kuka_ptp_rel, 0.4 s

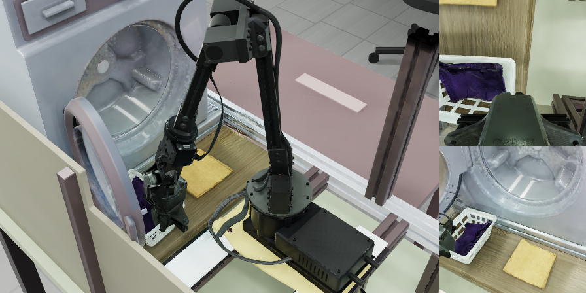R joints 39 9 62 -27 12 151, 158 107 67, 16 0 -99, -99 -6 -16, 6. Camera -330 465 805, 51 -52 -68, -71 -70 0

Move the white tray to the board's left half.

PTP_REL {A1 1.04, A2 1.70, A3 -0.43, A4 -8.43, A5 -1.22, A6 9.53}
GRIP(21.6)
